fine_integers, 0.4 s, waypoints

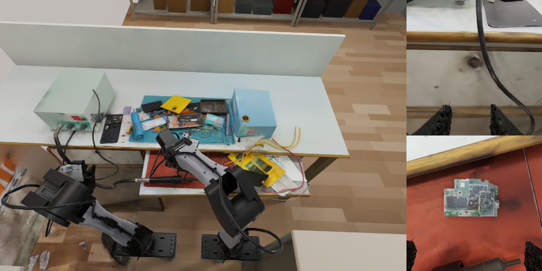R 286 24 72, 32 -9 -94, -27 -96 0, 90. L 275 429 30, 93 0 -36, 0 -100 1, 33. Camera -85 -36 874, 54 0 -84, 3 -100 2
28588,2391,7234,30266,-4156,5183,8970,27529,42876,2992,25795,118,17759,3332

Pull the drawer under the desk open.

28547,2290,7434,30210,-4105,5051,8906,27521,42840,3044,25670,-42,17821,3292
